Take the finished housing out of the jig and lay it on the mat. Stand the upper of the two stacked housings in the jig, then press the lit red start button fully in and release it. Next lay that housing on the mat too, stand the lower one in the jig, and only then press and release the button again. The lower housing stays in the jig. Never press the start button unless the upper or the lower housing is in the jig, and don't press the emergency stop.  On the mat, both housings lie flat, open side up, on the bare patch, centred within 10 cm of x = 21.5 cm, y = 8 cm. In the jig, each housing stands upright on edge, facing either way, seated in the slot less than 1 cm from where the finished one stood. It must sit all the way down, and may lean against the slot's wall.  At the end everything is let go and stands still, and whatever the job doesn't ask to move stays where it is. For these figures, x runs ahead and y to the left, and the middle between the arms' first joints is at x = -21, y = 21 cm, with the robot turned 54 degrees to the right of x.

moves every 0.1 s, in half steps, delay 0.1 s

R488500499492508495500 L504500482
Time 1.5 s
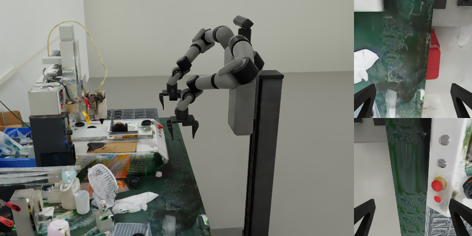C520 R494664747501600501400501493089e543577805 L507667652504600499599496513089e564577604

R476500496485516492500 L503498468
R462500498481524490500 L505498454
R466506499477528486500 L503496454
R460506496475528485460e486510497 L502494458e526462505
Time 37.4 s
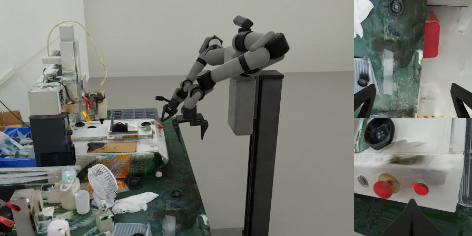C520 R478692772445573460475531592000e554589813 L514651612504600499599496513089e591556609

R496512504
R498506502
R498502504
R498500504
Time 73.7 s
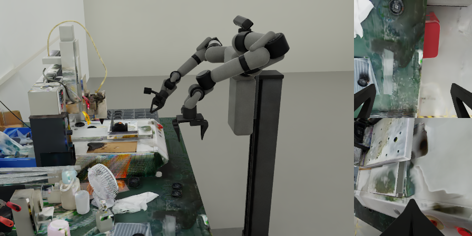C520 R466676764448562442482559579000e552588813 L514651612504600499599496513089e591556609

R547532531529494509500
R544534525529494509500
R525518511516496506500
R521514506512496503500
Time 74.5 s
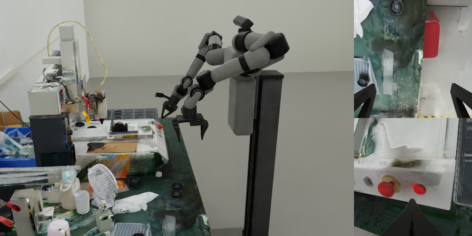C520 R480688775446573459474532591000e553583813 L514651612504600499599496513089e591556609

R489508489
R489512487
R493512493500500500500
R490506495
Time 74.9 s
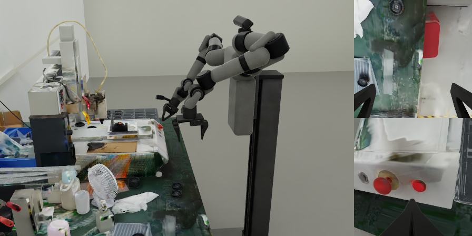C520 R479691773446574459474531591000e553586813 L514651612504600499599496513089e591556609

R489502493502500504500
R488504495
R491506493
R490504495
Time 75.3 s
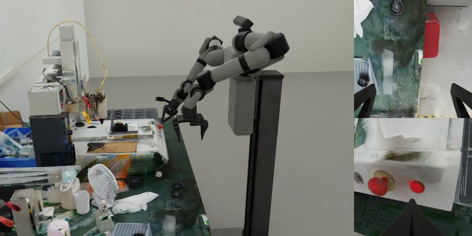C520 R478693773445574460473530592000e554589814 L514651612504600499599496513089e591556609

R492498495
R492494495
R490492495
R492492495
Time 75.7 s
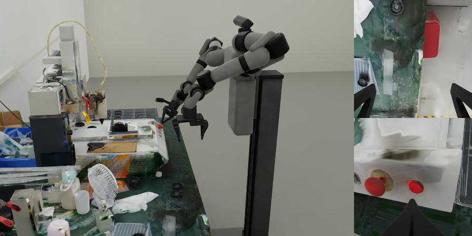C520 R478694773445574460473530592000e554590814 L514651612504600499599496513089e591556609

R492492495
R494494495
R494494495
R496496498
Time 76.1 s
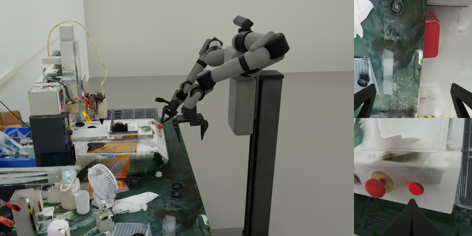C520 R478694773445573460473530592000e554591814 L514651612504600499599496513089e591556609

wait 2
R496502498
R492504497
R492506495
R494508501
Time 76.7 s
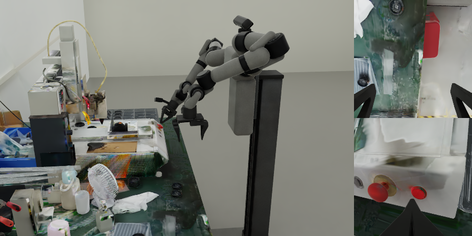C520 R476694772445573459473530591000e554593814 L514651612504600499599496513089e591556609

R494510501
R494510501
R494512499
R496510502
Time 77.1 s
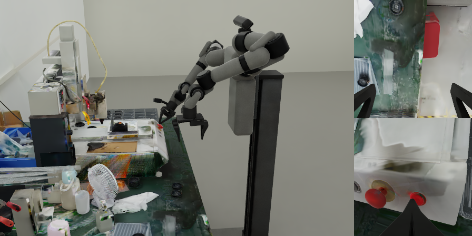C520 R474695771445573459473530591000e555595814 L514651612504600499599496513089e591556609

R498508502
R500508504
R500508504
R502506504
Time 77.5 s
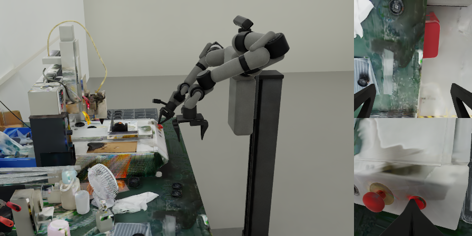C520 R474695771444573459473530591000e555597814 L514651612504600499599496513089e591556609

R502506502
R502506504
R502508502
R502508502
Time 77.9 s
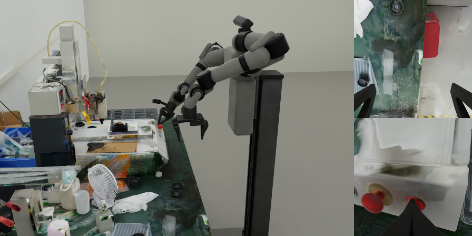C520 R473695771444572459473530591000e555598814 L514651612504600499599496513089e591556609

R502506502
R502506502
R500500500
hold
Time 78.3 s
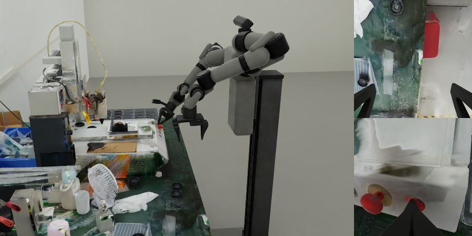C520 R473696771445573459472530591000e555596814 L514651612504600499599496513089e591556609

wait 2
R516482504500500500540
R529462507500500500540
R528430519502500500540
R513406525502498502532
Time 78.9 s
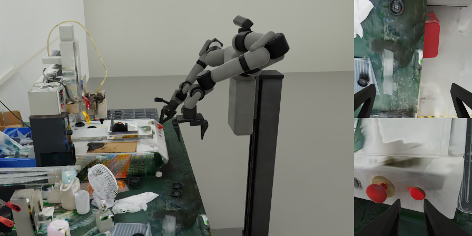C520 R479688774445573460474530592046e553583812 L514651612504600499599496513089e591556609

R499402526502498504519
R498414524502498502509
R501452510
R500480500
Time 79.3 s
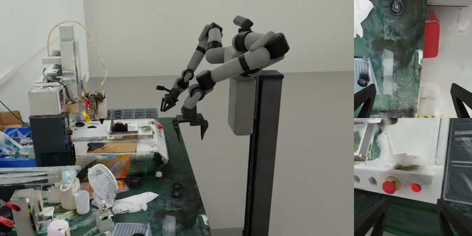C520 R479675778444574461473528592059e552568809 L514651612504600499599496513089e591556609

R499494494
R501496492
R501498492
R503498494
R502498496
